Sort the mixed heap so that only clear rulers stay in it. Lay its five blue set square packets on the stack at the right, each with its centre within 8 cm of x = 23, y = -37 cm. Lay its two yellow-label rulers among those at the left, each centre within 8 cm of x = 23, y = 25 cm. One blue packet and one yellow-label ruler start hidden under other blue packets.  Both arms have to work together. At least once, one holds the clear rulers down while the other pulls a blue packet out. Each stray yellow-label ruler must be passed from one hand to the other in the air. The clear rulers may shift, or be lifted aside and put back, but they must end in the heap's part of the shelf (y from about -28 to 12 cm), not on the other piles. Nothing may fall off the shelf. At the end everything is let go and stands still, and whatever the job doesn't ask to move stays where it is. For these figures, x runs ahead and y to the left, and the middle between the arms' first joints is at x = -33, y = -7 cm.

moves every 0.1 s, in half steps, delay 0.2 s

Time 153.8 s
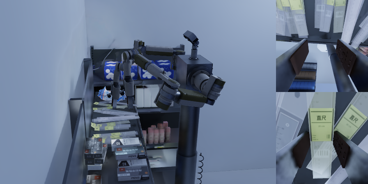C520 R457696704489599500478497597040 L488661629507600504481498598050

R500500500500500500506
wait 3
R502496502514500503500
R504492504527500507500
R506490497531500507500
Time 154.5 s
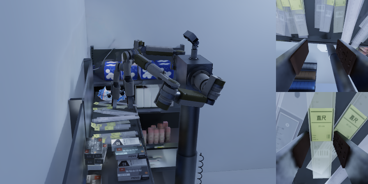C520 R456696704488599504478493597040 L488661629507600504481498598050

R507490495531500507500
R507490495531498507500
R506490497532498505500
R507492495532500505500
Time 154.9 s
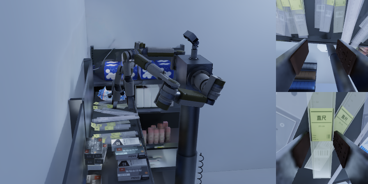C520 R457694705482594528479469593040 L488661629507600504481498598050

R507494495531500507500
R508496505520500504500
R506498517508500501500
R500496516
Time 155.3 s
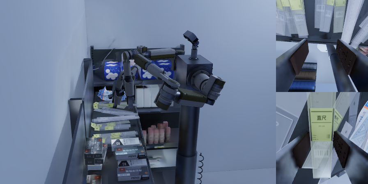C520 R458692705479586546481450584040 L488661629507600504481498598050

R500498516
R502496518
R500496520
R498496516
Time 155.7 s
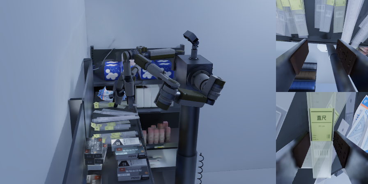C520 R458692709478585547481449584040 L488661629507600504481498598050

R509468513
R519440510
R509456507
R500484502
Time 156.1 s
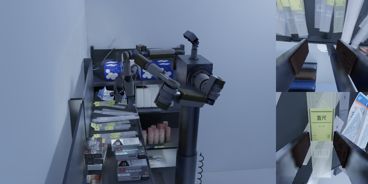C520 R460687712479585547481449584040 L488661629507600504481498598050

hold
hold
R501504490494494497500
R508510467479480490500
R523510440462466482500
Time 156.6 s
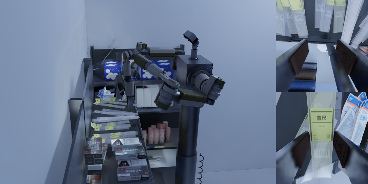C520 R461684711479586546480450584040 L488661629507600504481498598050

R544500424452458479500
R560484424450458479500
R563474438458466481500
R544478464473478489500
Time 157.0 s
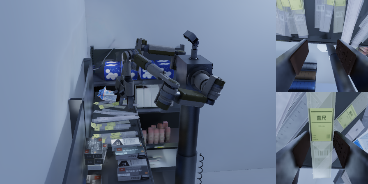C520 R469685697483598514453480586040 L488661629507600504481498598050

R517490490490492497500
R502496500
hold
hold
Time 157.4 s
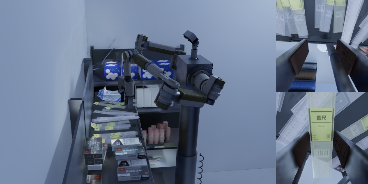C520 R476682691490599496440497580040 L488661629507600504481498598050

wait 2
L493502507500498500500
L471504525498492500500
L446508551498486500500
L429516577498480502500
L421524596498476502500
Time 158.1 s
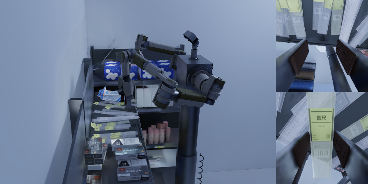C520 R476682691490599496440497580040 L482662634506600503475498597050

L422532612498474502500
L429540621498474502500
L441544620498474502500
L456544614498476502500
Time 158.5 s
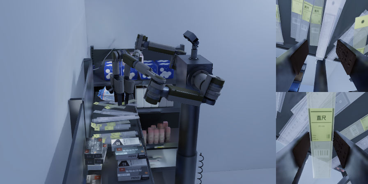C520 R476682691490599496440497580040 L465668656504600503456499590050

L469542599498480500500
L482534578498486500500
L493522548498492500500
L500508520
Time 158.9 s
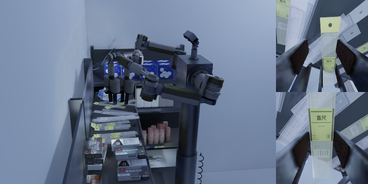C520 R476682691490599496440497580040 L458676676502600502442499582050

L500502504
hold
hold
hold
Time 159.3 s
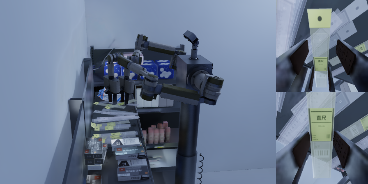C520 R476682691490599496440497580040 L457677678502600502441500581050

R498488504
R495474508
R498464504
R498462502
R498476502
R498492500
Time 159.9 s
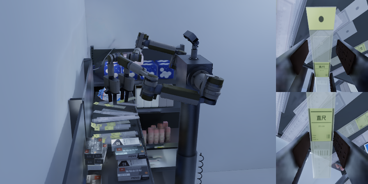C520 R476676692490599496440497580040 L457677678502600502441500581050

hold
hold
hold
L500500500500500500481
L500500500500500500481
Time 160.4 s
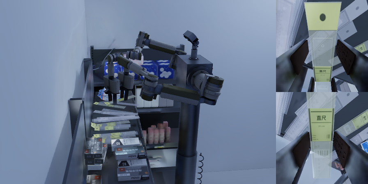C520 R475675692489599496441497580040 L457677678502600502441500581050

L500500500500500500491
L500500500500500500492
L500500500500500500492
hold
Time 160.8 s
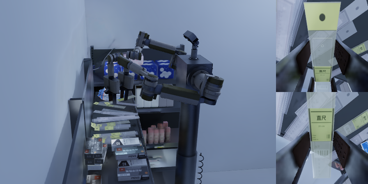C520 R475675692489599496440497580040 L457677678502600502441500581040

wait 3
R500500500500500500514
R500498500500500500514
R500482500500500500505
R500466500
R498448516
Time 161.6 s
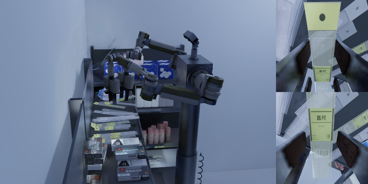C520 R476674692490599496441497580054 L457677678502600502441500581040

R497438530
R494460521
R497486506
hold
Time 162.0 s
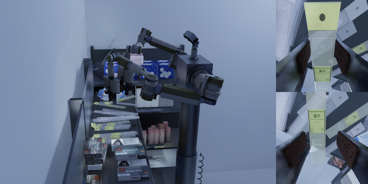C520 R475664695489599496441497581054 L457677678502600502441500581040

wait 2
L497500490
L488504463500506500490
L476508425502514500490
L468514388502518502490
